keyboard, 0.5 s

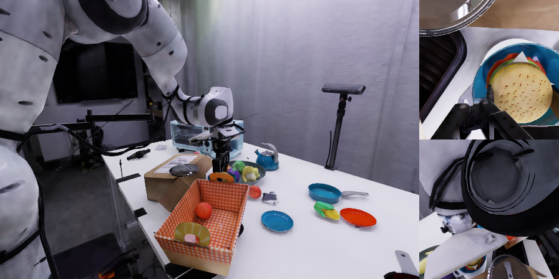R 35 364 740, -1 100 -3, 36 3 93, 63. Camera 446, -1 27 96, 100 4 0

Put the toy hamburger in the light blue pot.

> f15 x41
